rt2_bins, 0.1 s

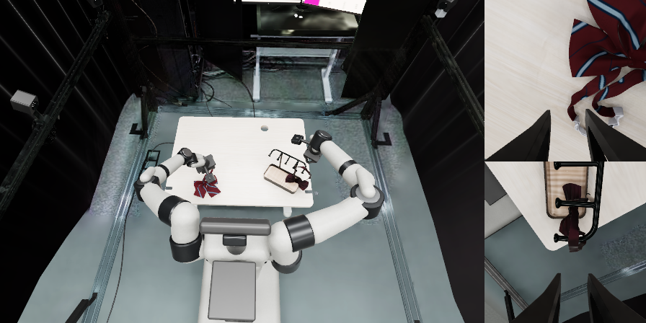R 430 -308 279, 4 7 -100, 86 -51 0, 22. L 491 170 66, 21 -24 -95, -37 88 -31, 31. Camera -199 -27 1287, 52 2 -85, 3 -100 0

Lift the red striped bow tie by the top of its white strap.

0 128 128 128 128 128 128 191 134 141 127 146 127 126 164
